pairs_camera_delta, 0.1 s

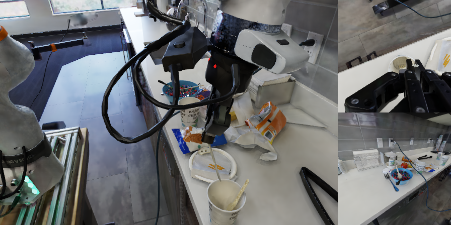R 74 44 426, -15 81 56, 16 -54 82, 8. Camera 560, -5 -83 -55

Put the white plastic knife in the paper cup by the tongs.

position x=+8 y=+32 z=+22 rotation rx=+0.7 ry=-0.2 rz=+0.4 grip=-8
